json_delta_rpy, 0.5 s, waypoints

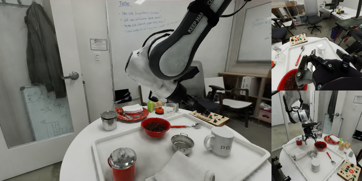R 494 0 213, -29 -77 -57, -93 37 -2, 84. Camera 225 436 415, 85 -46 -25, -48 -88 -3

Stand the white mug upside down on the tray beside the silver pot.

{"arm": {"position": {"x": -6.0, "y": 1.4, "z": 2.2}, "rotation": {"roll": 0.6, "pitch": 0.7, "yaw": 1.4}, "grip": 1.00}}
